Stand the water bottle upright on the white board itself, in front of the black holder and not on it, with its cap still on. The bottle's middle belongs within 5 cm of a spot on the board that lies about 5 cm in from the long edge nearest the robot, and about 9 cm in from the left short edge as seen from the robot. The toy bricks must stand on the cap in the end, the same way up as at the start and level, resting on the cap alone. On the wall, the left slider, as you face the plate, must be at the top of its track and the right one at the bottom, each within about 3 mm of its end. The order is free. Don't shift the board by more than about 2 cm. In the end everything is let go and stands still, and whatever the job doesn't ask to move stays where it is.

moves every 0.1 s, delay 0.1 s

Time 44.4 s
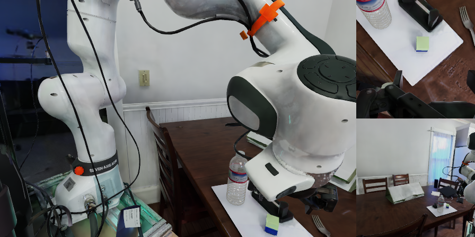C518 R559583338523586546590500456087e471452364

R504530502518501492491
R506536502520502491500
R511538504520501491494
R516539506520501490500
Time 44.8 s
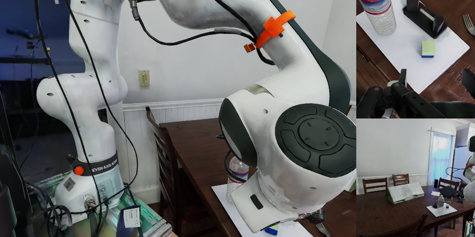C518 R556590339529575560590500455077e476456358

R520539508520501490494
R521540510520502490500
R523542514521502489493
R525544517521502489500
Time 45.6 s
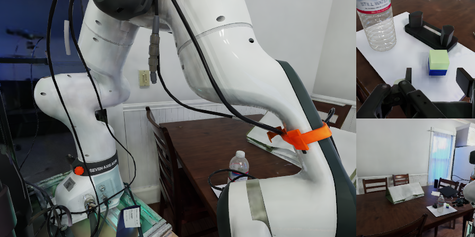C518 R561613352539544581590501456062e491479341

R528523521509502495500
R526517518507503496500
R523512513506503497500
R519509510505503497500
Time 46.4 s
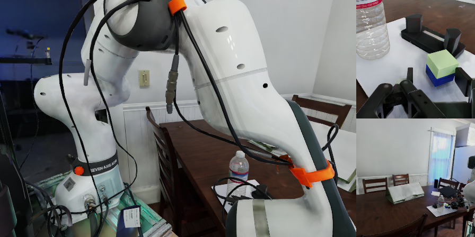C518 R566617359541538583590500456061e495486339

R511506501503503499500
R511506501503503499500
R509505501502502499500
R506504501
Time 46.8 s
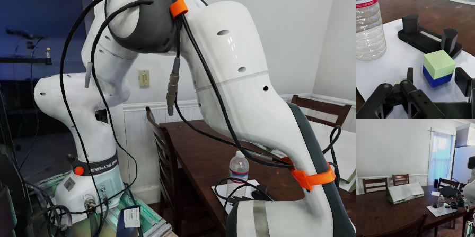C518 R568618359543537583589500454061e496487338

R504502500
hold
hold
R499498500
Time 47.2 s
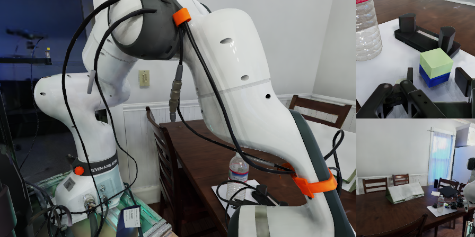C518 R569619359543536583589500454061e497489338

R499498500
R498498500
R498498500
R498498500
R498498500
R498498500
R498498500
R498498500
R498498500
R498498500
R498499501
R498499501
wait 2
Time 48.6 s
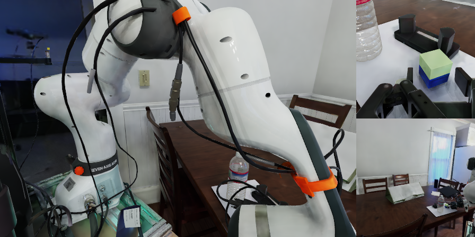C518 R569619359543536583589500454061e496488338

hold
hold
hold
hold
R500501499500498500513
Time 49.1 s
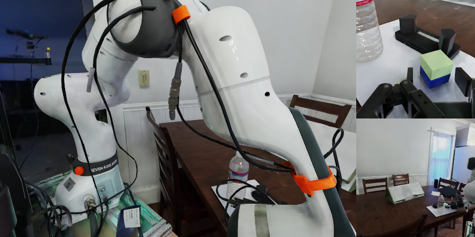C518 R569619359543536583589500454061e496488338

R500501500500497500513
R500501500500495500511
R500501500500492500500
R501501501500490500500
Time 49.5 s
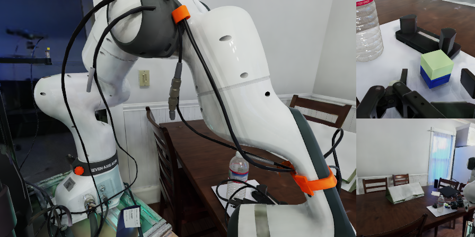C518 R569618359542536583589500455074e496488338

R502502501500489501500
R502505502501488501500
R502507502501488502500
R503509502501488503500
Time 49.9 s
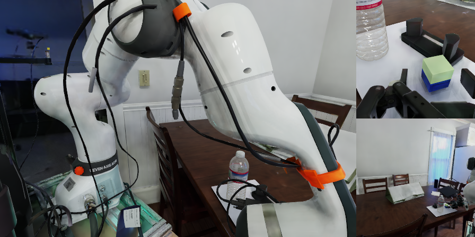C518 R568616360534536587593498464074e497489339

R503511502501487503500
R503511502501487503500
R503512502501487503500
R503512502501488503500
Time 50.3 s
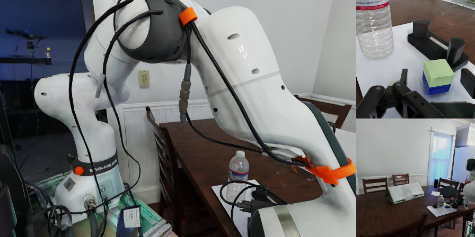C518 R569616361525536590597498474074e499491339

R503512501501488503500
R503512501501489503500
R503512501501489503500
R502512500500491503500
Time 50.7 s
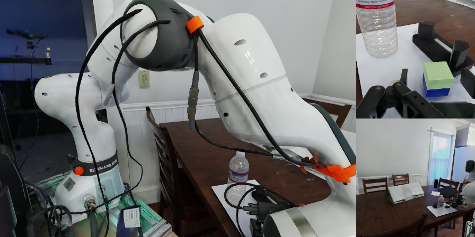C518 R569616362516536592599498484074e500495339

R502512500500492503500
R501511499500494503500
R501511499500495503500
R500510499501496503500
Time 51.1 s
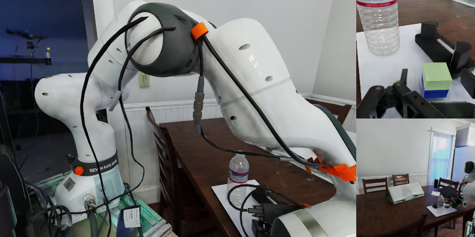C518 R570616362512536592599498488074e502497340

R500510499501497503500
R501509499500498502500
R501507499
R501503499
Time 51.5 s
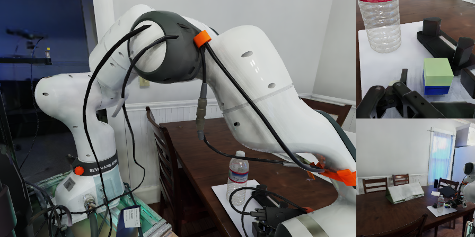C518 R569619362509536593599500490074e502499339

hold
R501498499
R500497500
R499498500
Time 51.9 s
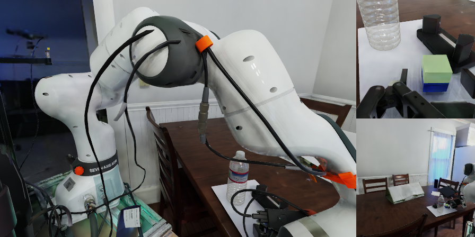C518 R570619361509536593600500491074e503500339

R499498501
R499498501
R499498501
R499498501
R499498501
R499498501
R499498501
R499498501
R499498501
R499498501
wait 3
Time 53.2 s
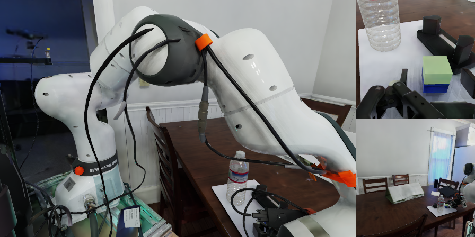C518 R570619362509536593600500491074e503500339

hold
hold
hold
hold
R501502499500500500460
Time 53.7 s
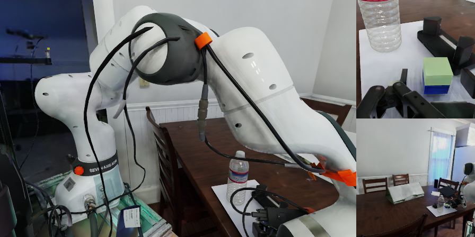C518 R570618362509536593600500491074e503499339

R501502499500500500460
R501502499500500500460
R501502499500500500460
R501502499500500500460
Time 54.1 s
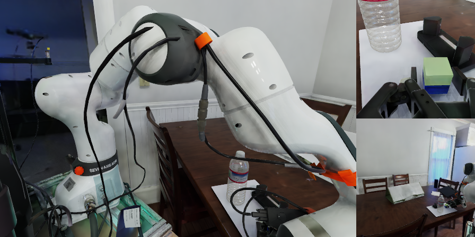C518 R570618362509536593600500491042e503499339

R501502499500500500460
R501502499500500500467
R501502499500500500468
R501502499500500500468
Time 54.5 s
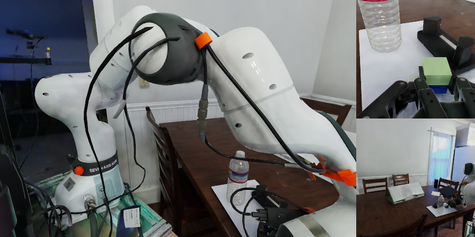C518 R570618362509536593600500491032e503499339

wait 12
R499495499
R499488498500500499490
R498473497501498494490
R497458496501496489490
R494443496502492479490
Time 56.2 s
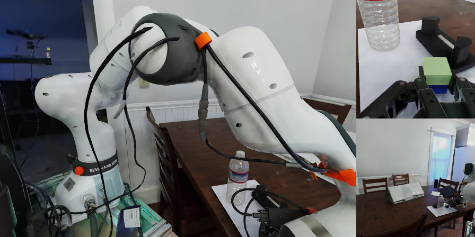C518 R571617361509536593600497491032e502498339

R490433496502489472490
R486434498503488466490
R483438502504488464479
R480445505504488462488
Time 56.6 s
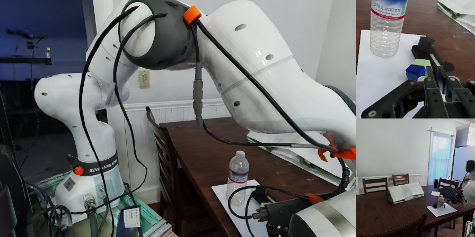C518 R571602357509532594594467502004e499492338

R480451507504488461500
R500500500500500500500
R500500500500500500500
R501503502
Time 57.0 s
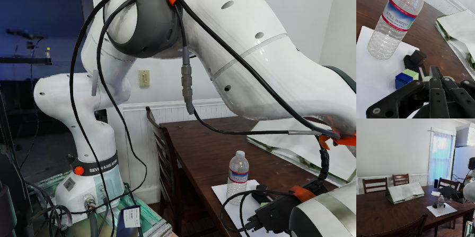C518 R570596356510529595586449506000e496489337

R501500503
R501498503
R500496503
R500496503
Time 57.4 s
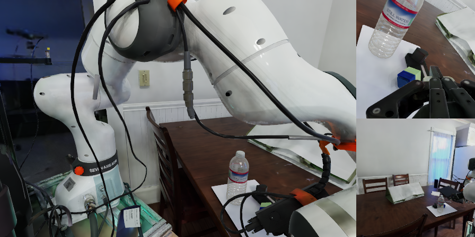C518 R570597357510529595586449506000e496490337

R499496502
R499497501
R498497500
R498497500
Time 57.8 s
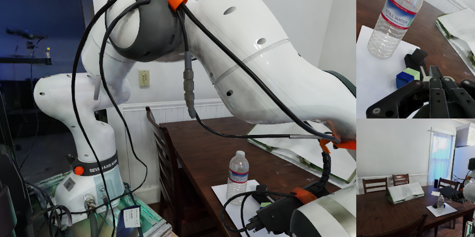C518 R570597357509529595586450507000e496489337

R499497500
R497498500498503503517
R495500500497506505517
R491504500494512510533
R487505501492518515523
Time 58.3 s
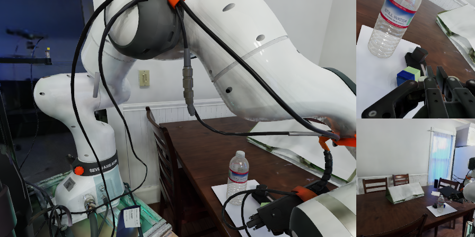C518 R570598356511533594589454506019e495487338

R485506502491524518533
R484505503491527520523
R483506505491529522533
R483507506492531522524
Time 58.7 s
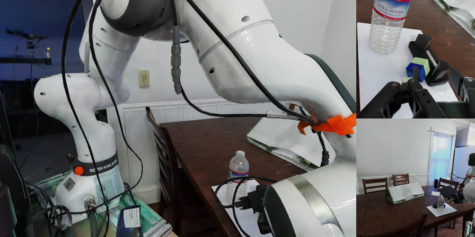C518 R568602355524545586595472488054e492478343

R484508507493531522515
R485509508494531521506
R487509507495528518500
R489508506496525516500
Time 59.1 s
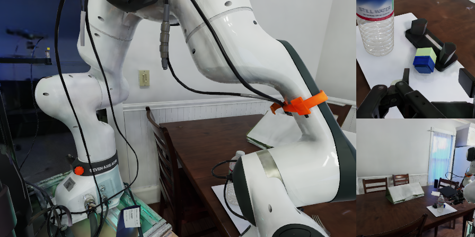C518 R565606357536558573592491462070e489469350

R491505505498519512500
R493503503499515509500
R496501501500511505500
R498499499500507502500
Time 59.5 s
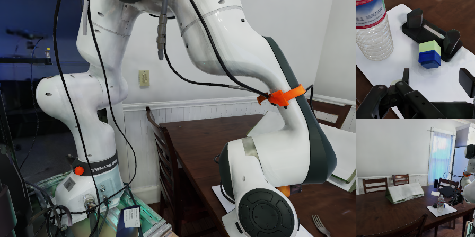C518 R563608358539564566586500449070e487466354

R499498499500505501500
R500498499500504500500
R500498500500504500500
R500498500500504499500
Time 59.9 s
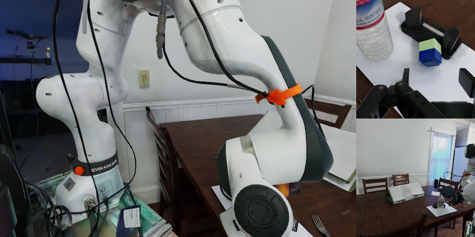C518 R563608358540564565585501447070e487465355

R500498501
hold
hold
hold
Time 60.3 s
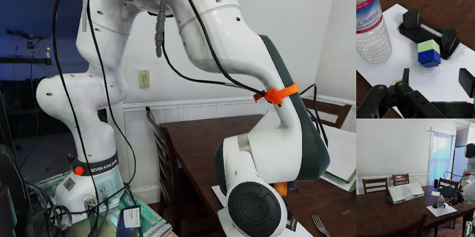C518 R563608358542564564583501445070e487465356

hold
hold
hold
hold
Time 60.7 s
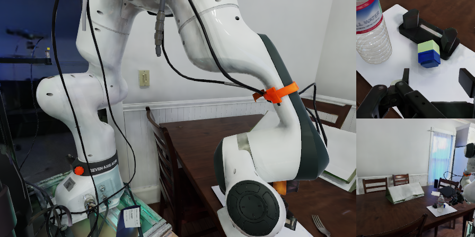C518 R563608358542564564584500445070e487464356

hold
R501503502
R503505504
R506509509
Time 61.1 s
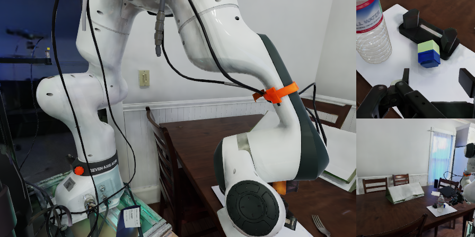C518 R563608359542564564583500445070e487465356

R509514513
R511518516
R512522518
R514523518
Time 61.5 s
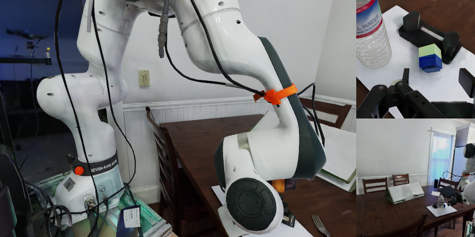C518 R564610363542564564583500445070e489466357

R516524516
R517523514
R518522513
R517520510
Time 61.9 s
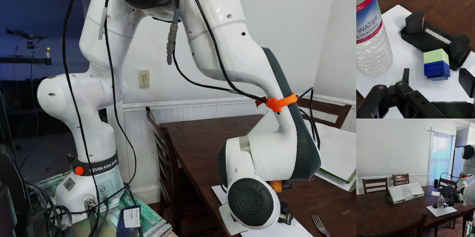C518 R566614368542565564584500445070e491468358

R516518509
R514515506
R512513504
R510511502
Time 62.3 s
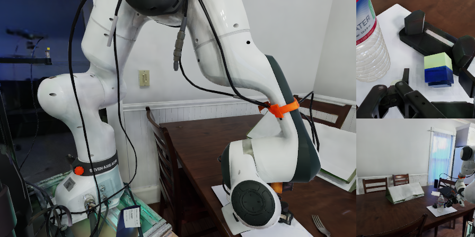C518 R568617370542565564584500445070e494470358

R509509501
R508508501
R508507501
R507507501
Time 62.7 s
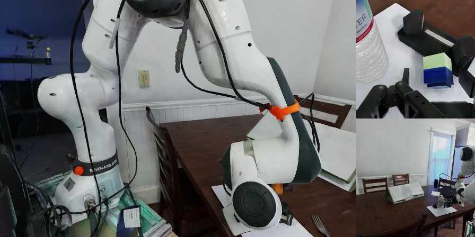C518 R570618370542565564584500445070e495472358

R505506500
R503503499
hold
R500498499
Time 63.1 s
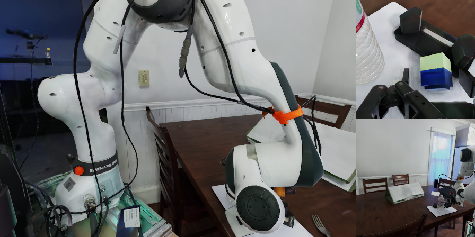C518 R571620370542565564584500445070e496473358

R499497499
R499497500
R499497500
R499498500
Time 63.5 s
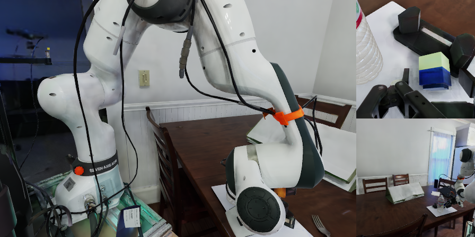C518 R571620370542564564584500445070e496473357

R498498501
R498498501
R498498501
R498498501
R498498501
R498498500
R498498500
R498498500
R498498500
R498498500
R499498500
hold
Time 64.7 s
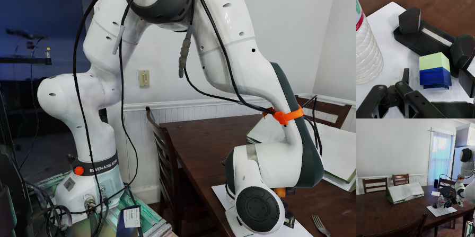C518 R571619370542564564584500445070e496473357

hold
hold
hold
hold
R500501500500501501482
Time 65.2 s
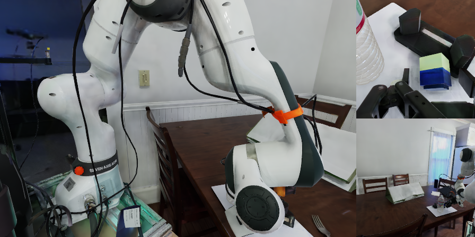C518 R571619370542564564584500445070e495473357

R500501500500501501482
R500501500500500501484
R500501500500500500495
hold
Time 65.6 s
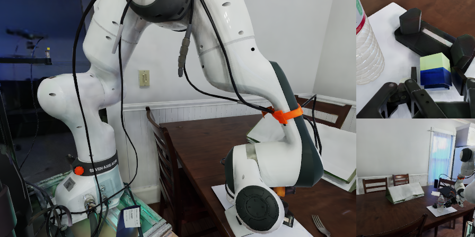C518 R570619370542564564584500445052e495473357

hold
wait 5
R500500500500500500460
R500500500500500500460
R500500500500500500460
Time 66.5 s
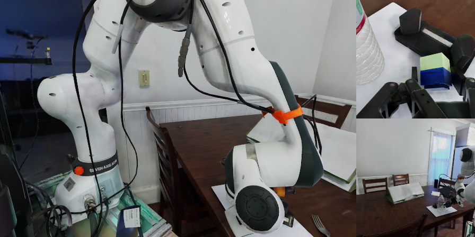C518 R570619370542564564583500445044e495473357

R500501500500500500460
R500501500500500500460
R500501500500500500460
hold
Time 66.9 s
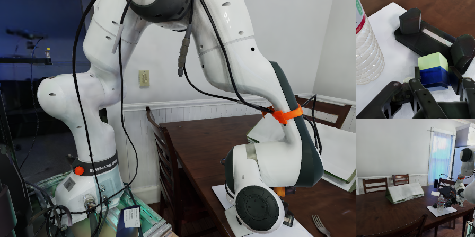C518 R570619370542564564583500445044e495472357

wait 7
R499495498500499499490
R497490495499498498490
R493478491497495496490
R489466488496491493490
R485453489495487490490
R483445491495485489490
R481441494494483487490
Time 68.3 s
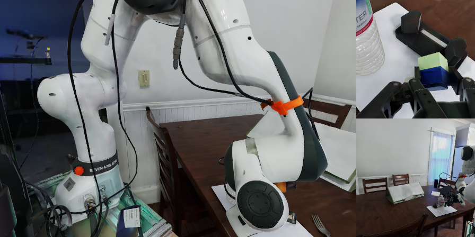C518 R569609365541564564588490454044e489466359

R479440496493482485490
R478441500492479483490
R476442502491477482490
R476444504490474479490
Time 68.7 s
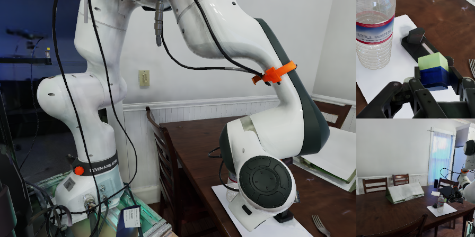C518 R565594364539563567592471473044e480458361

R477445505488472477490
R477450506488471475490
R478454507487470474490
R479460508487470473490
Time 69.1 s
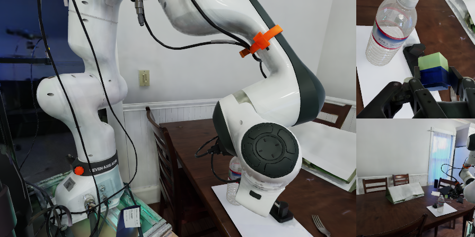C518 R561582366536562569587450499044e472452364

R480464508487469473490
R481468508486469473490
R483471507486469473490
R484474507487469473490
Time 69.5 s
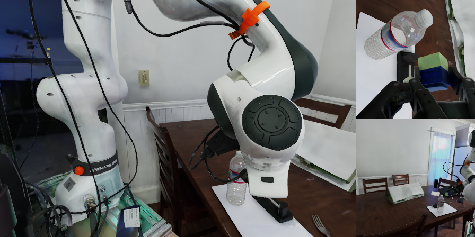C518 R558573368533562571566431530044e465449367

R484476507487469473490
R485479507487469473490
R486481507487470473490
R486482508487469473490
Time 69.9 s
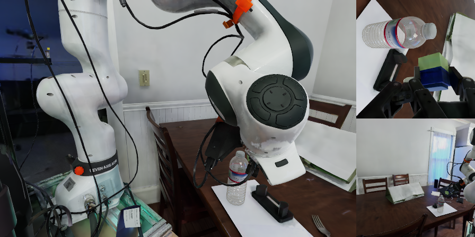C518 R556568370529562573533422554044e461447370

R487484509487469473490
R488485509487469472490
R488486509488469472490
R488488508488468472490
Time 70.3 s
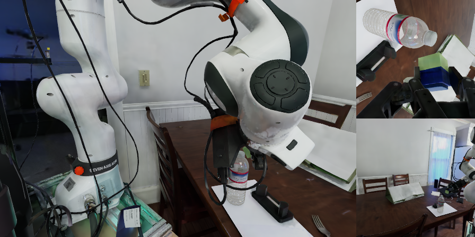C518 R554565373526563573493426567044e458446371

R488489508488468473490
R489491508488468473490
R490491508488468472490
R491492508489468472490
